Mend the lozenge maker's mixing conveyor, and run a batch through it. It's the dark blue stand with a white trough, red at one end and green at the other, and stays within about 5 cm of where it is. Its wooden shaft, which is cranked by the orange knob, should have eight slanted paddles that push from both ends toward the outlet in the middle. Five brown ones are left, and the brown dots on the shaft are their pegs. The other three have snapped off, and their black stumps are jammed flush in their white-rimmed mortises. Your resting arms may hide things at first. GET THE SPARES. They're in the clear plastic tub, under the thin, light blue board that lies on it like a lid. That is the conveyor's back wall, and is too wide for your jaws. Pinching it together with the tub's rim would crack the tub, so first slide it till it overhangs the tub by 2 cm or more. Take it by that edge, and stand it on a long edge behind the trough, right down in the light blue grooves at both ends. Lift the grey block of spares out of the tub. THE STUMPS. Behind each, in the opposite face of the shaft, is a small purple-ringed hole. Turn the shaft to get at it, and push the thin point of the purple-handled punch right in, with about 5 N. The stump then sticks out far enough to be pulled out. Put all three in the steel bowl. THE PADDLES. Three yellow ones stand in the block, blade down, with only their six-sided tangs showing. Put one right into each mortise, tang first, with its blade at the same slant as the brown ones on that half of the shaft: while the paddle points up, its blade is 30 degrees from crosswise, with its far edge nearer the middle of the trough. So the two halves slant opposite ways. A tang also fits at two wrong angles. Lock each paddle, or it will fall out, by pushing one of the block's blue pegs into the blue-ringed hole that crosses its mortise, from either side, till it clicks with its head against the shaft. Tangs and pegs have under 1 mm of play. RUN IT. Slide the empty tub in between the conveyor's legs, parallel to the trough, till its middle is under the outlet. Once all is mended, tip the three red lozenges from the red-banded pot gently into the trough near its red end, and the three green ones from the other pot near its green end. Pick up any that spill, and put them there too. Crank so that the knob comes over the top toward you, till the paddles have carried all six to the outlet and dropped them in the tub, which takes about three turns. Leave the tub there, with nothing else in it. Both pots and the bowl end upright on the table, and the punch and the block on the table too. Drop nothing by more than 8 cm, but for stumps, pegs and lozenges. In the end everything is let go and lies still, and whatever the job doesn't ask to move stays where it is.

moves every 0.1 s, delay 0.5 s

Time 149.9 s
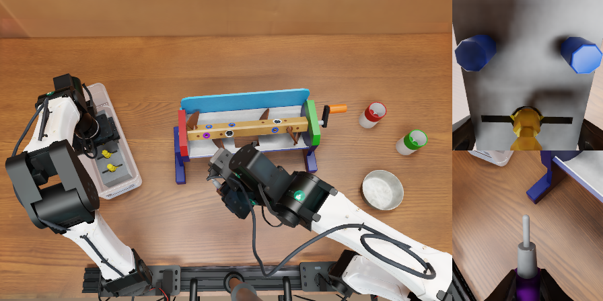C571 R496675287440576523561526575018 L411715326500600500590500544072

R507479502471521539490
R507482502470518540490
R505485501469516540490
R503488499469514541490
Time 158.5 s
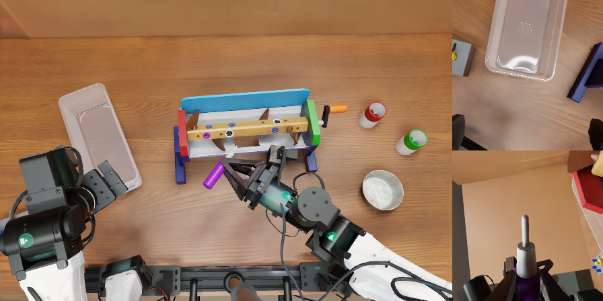C571 R496651294416500554491599486018 L435659282489588546585485550088

L539465491517523500491
L545462490519525498484
L552458490521529497488
L545472497518523498489
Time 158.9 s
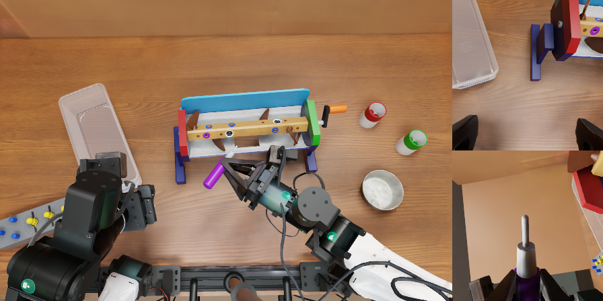C571 R496651294416500554491599486018 L458649278511579560599488498068

L533488504514517501494
L519504514510509503500
L512515519507506505500
L504510513504504504500
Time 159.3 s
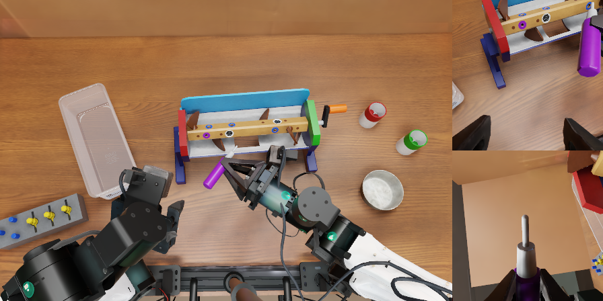C571 R496651294416500554491599486018 L478643273534572561591492459048

L501501503503505503500
L500493498503505500500
L499491498503503498500
L498491498503502498500
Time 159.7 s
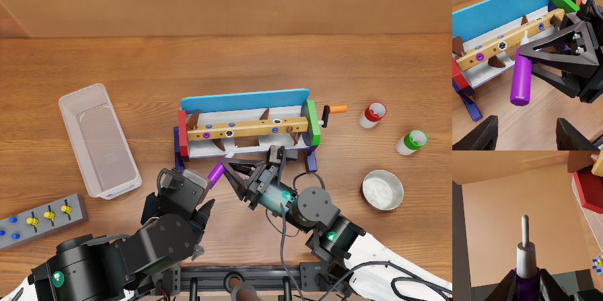C571 R496651294416500554491599486018 L488644278541565564586496449043

L498491498503502498500
L499492498
L499493499
L499494499
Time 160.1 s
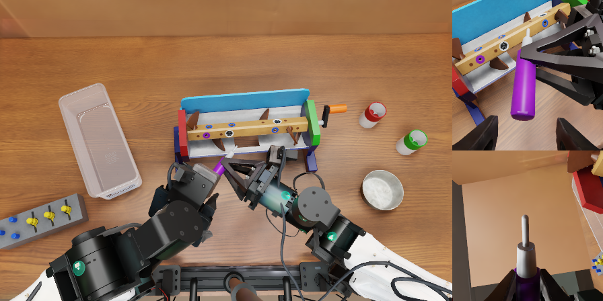C571 R496651294416500554491599486018 L489647279540566563585499447043

L500494499
L500495499
L501496500
L500496500
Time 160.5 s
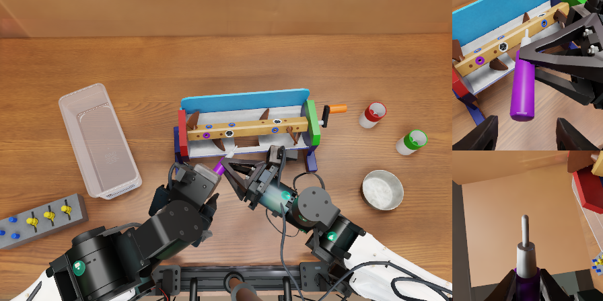C571 R496651294416500554491599486018 L489647279541566563584500446043

L500496500
L500496500
L500496500
L500497500
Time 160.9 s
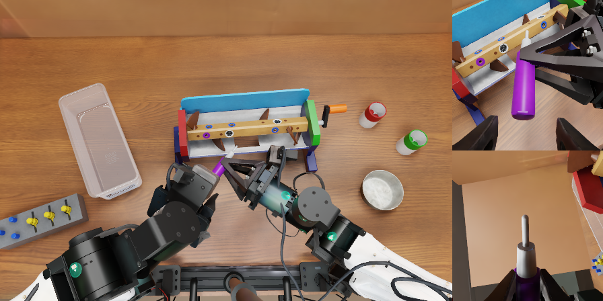C571 R496651294416500554491599486018 L489646279541565564584500446043

L500498500
hold
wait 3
L500500505501500498500
L500501509503500497500
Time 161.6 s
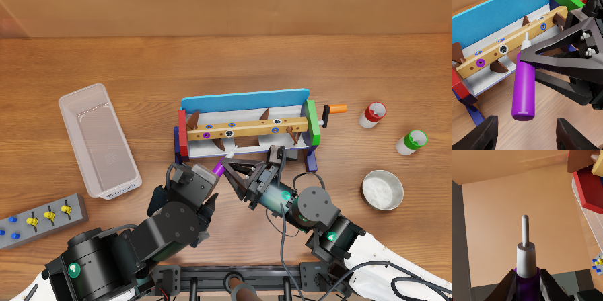C571 R496651294416500554491599486018 L489645279542565564584500446043

L502509510
L504521508499502504500
L506529507496503507500
L506529506495502508500
L505527504495502507500
L505526504496502506492
L504525505497501505492
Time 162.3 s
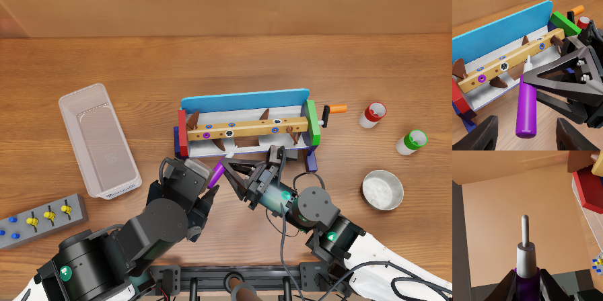C571 R496651294416500554491599486018 L489641282546557568584495447043

L504525505497501506500
L503526506496501506500
L502525505496501506500
L501524502496501506500
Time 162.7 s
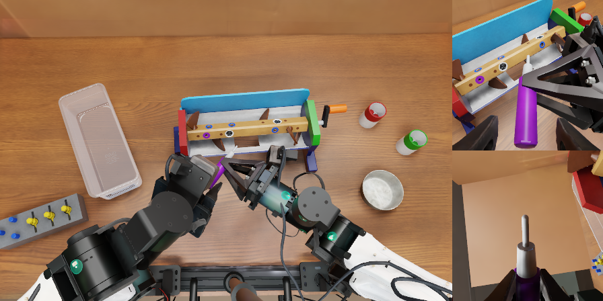C571 R496651294416500554491599486018 L491643284546558567584496446039

L501522500496502505500
L500521500496501505500
L500520500496501505500
L500520500497501505500
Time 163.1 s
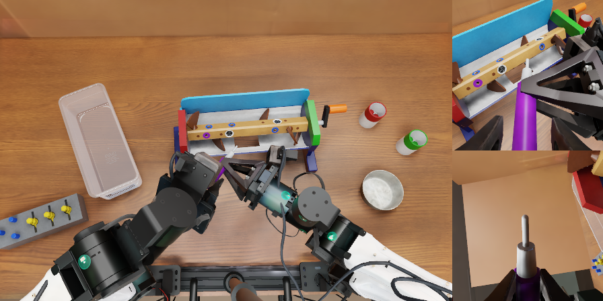C571 R496651294416500554491599486018 L492644285546558568584497446036

L500516500497501504500
L500509500498501503500
L500504500
L500502500
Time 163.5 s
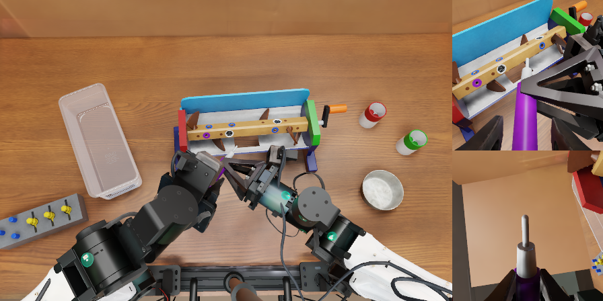C571 R496651294416500554491599486018 L492646286545559567584497446036

hold
hold
hold
hold
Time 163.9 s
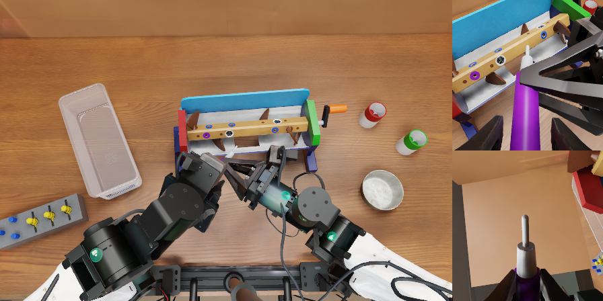C571 R496651294416500554491599486018 L493650286544563565583499445036

L499500500500499500473
L499500500500499500473
L499500499500500500488
L500500499500500499490
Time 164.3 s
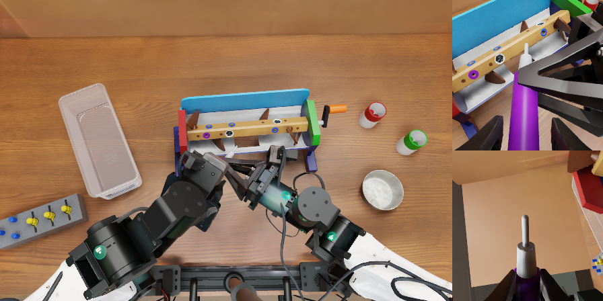C571 R496651294416500554491599486018 L493651286543563564583499445036

L500500499500500499490
L500500499500500499490
hold
hold
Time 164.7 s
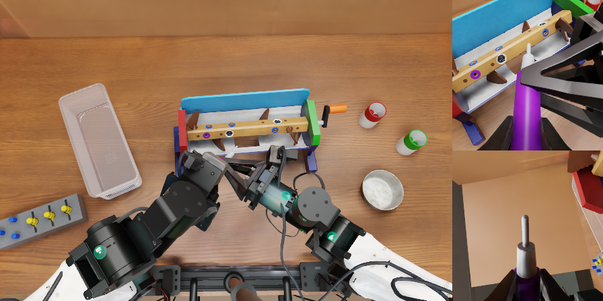C571 R496651294416500554491599486018 L493651286543563565584500445018

R500500500500500500528
R500500500500500500528
R500500500500500500518
L500498500
L500498500
L500498500
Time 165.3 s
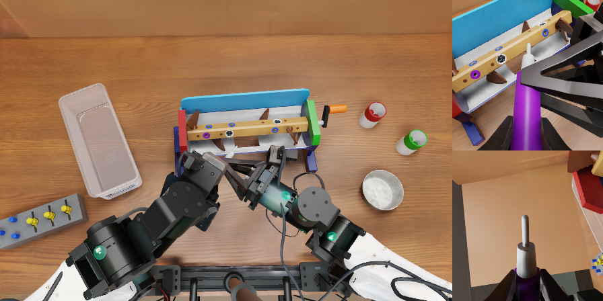C571 R496651294416500554491599486027 L492651286543563565584500445018

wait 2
R514497494500501501500
R528495487501502502500
R538497482500502501500
R539503483
R542495498497502493500 L502497499493491499490
R544484510496503488500 L503495497485481499490
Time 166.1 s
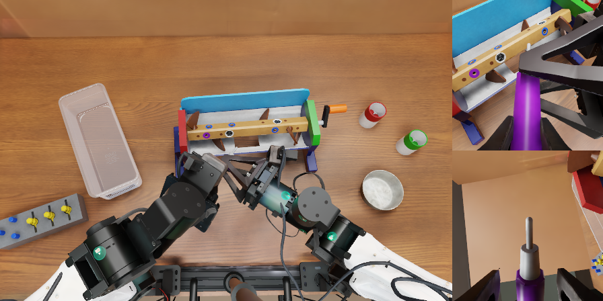C571 R497651293416500554491599486045 L492651286543563564583499445018

R548477525493502482500 L502495500482470498490
R549476530492499478500 L502499506483463497490
R548487532490496478500 L498505508486460498490
R546493532491493480500 L498503508491460498490
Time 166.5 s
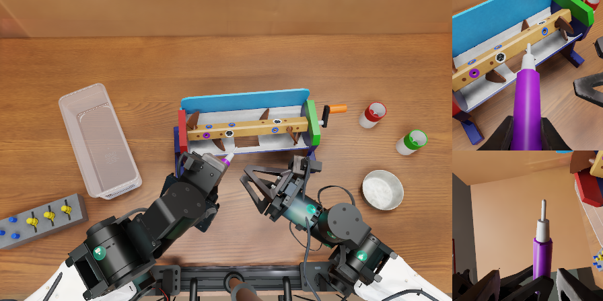C571 R509649288418500557490599486045 L492652286542564564584499445019

R548496533494492486500 L498503516496465498490
R550498536496493490500 L497504523499470498490
R553508539496495496500 L493512527500480500490
R555512540496497500500 L490519530500487503490
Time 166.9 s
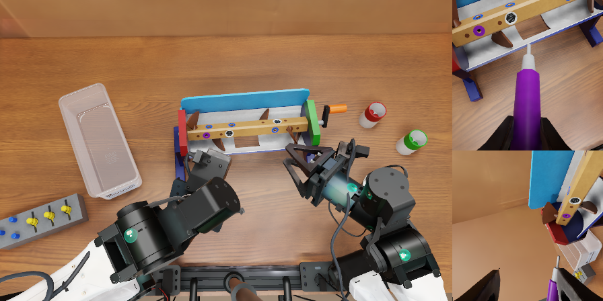C571 R533648301432534565512592463045 L492657283518583553596496473019

R556520540495499505500 L491521531501494504490
R556525540494501508500 L491525529500498506490
R547523536495501509505 L494518519499501506490
R538521532495501509505 L495511509498502506490
